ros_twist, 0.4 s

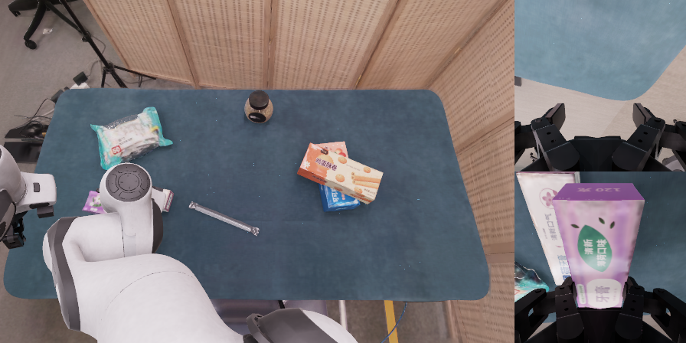R 389 374 110, 4 47 -88, -99 10 0, 48. L 318 565 183, -19 44 -88, -92 -40 0, 78. Camera 245 -7 838, 35 2 -94, 7 -100 0

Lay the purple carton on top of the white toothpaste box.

right_twist: {linear: {x: 0.000, y: 0.000, z: 0.000}, angular: {x: 0.00, y: 0.00, z: 0.00}}
right_gripper: {position: 0.030}
left_twist: {linear: {x: 0.000, y: 0.000, z: 0.000}, angular: {x: 0.00, y: 0.00, z: 0.00}}
left_gripper: {position: 0.078}
